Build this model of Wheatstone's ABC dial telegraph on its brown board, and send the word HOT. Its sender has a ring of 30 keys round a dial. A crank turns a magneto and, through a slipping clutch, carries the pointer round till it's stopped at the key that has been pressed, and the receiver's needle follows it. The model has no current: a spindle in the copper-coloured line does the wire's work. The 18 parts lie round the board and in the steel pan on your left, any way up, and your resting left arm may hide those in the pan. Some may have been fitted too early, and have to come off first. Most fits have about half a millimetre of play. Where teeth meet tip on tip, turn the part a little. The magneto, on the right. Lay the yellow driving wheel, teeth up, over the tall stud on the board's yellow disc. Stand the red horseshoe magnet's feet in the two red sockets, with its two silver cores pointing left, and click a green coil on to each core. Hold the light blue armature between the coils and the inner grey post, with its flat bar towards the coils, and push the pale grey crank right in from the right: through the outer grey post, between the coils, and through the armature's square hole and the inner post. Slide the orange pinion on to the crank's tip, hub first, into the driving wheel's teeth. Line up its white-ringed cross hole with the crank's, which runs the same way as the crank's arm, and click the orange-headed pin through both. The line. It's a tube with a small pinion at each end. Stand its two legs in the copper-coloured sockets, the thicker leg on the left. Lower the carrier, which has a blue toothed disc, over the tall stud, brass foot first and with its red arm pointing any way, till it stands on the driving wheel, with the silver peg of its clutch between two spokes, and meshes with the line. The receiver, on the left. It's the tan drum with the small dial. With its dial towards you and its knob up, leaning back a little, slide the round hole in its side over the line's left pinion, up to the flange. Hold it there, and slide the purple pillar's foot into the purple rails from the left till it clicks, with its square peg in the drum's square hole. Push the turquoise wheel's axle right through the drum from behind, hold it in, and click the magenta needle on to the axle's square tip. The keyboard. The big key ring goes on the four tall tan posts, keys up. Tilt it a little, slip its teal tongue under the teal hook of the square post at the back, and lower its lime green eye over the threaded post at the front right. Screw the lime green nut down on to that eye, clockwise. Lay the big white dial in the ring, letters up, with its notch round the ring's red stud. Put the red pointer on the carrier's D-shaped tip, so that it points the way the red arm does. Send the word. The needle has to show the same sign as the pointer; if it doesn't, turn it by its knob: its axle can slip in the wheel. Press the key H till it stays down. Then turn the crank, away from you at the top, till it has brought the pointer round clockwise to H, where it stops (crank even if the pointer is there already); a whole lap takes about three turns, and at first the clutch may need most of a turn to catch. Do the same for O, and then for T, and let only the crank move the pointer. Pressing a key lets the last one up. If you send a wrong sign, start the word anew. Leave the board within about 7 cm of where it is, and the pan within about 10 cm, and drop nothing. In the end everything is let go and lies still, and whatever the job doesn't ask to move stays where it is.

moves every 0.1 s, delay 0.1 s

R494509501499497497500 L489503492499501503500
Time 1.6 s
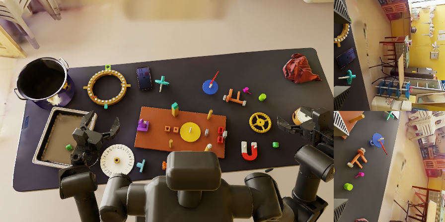C567 R620756361470558576592497539108e617768257 L425757361526524594596500473108e428776227

R487518502498493494500 L478505485497502506500
R478532503495486490500 L459508474494503511500
R473540504493481486500 L448508466493505515500e472462469
R473544503492478486500 L441509462492505518500e472457469
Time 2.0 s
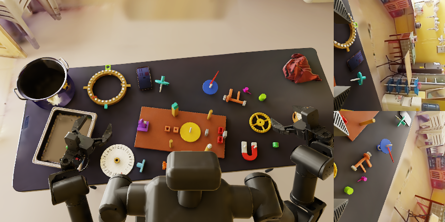C567 R614764363467564569584487552108e616768254 L415759353528531591594509467108e423770222

R474542502492476486500 L442510460491506518500
R475542502493475488500 L442508461491508518500
R474541503494475489500 L442507462491509518500
R474541502494477491500 L442509463490510518500
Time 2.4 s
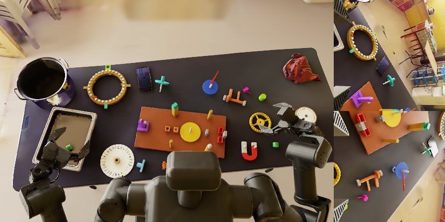C567 R603780364460577550557478579108e622763252 L393762336529550582584528454108e413755213

R475538502495478493500 L443510462490512518500
R482529502497485496500 L444514463490514518500
R489519503499492498500 L444517464490515517500
R495509502499496499500 L453524471490515515500
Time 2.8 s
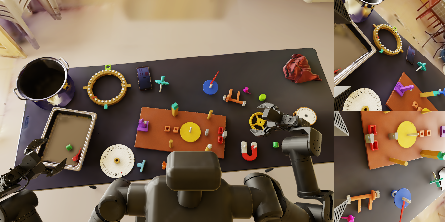C567 R594794365455582535533478592108e626759256 L371767320528569567563539433108e403745215

R499503501 L461530477491514513500
L479528488493509508500
L491523497496505504500e491486504
L498512500499503502500e494488500
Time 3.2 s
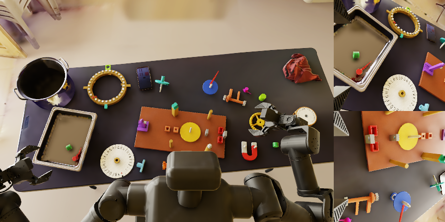C567 R593795365455583534531479593108e626758257 L359777312526580554543540419108e396741220

L499506497
hold
hold
hold
R508507502498501497466
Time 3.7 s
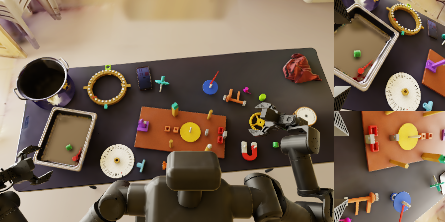C567 R593795365455583534530479593108e627758257 L358779312526581553542540418108e394739220

R515514505495502495466
R527526510490504490470
R536534513485506485483
R539536515483506482500
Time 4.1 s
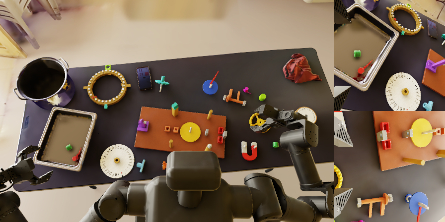C567 R601804368466591526533486593076e630754264 L358780312526581553542540418108e394739220

R538535516483506480500
R534531515486505483500
R529526514489504486500
R520519511493504491500
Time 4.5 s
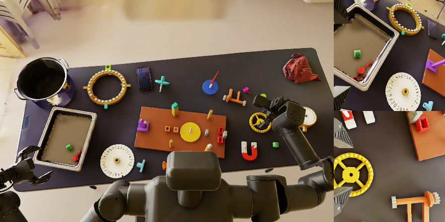C567 R617818373493600506539497592074e631748283 L358780312526581553542540418108e394739220

R511513509497502495500
R505506505
R500502502e501496503
R498501501e502496502
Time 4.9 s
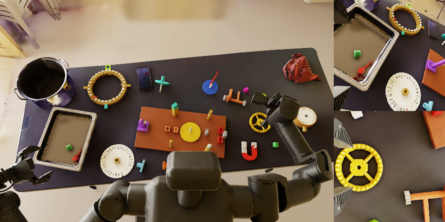C567 R622823376500600501541499591074e628749289 L358780312526581553542540418108e394739220

hold
hold
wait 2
R500510501499500501500
R500521502
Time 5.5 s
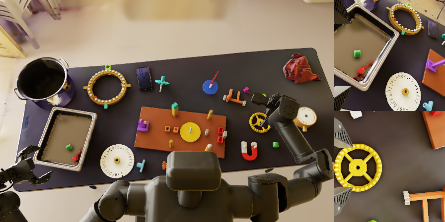C567 R622823376500600501541499591074e628748290 L358780312526581553542540418108e394739220

R498527500
R498526499
R499522498
R499519498
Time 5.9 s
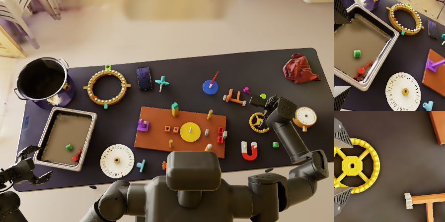C567 R622832377500600501541499591074e626751291 L358780312526581553542540418108e394739220

R498511498499500501479
R499505498499500500479
R499502499500500500484
R499502499500500500493
